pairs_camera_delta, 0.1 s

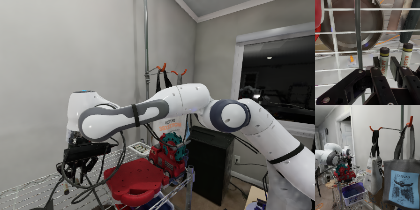R -307 290 484, -15 98 14, -74 -2 -68, 22. Camera 385, 0 -99 -17

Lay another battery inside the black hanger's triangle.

position x=+1 y=-3 z=-1 grip=+7
